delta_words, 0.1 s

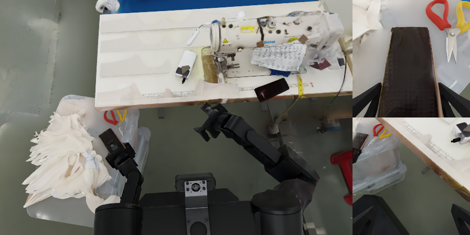R 92 996 390, -56 71 43, 60 0 80, 99. L -299 1205 325, -47 64 61, 80 0 60, 75. Camera 1108, -2 93 37, 100 2 0

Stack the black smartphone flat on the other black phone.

R right 0 open 1 L right 4 up 20 near 6 cw 1 close 18
